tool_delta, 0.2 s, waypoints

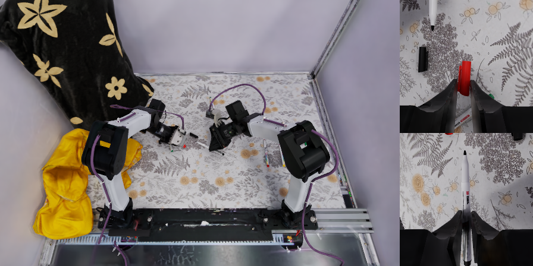R 34 905 455, -76 65 0, 42 50 76, 10. L -102 917 481, 70 70 -13, -41 24 -88, 14. Camera 972, -1 87 50, 100 2 0

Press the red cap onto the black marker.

R507496500501501499491 L522466497521503525486
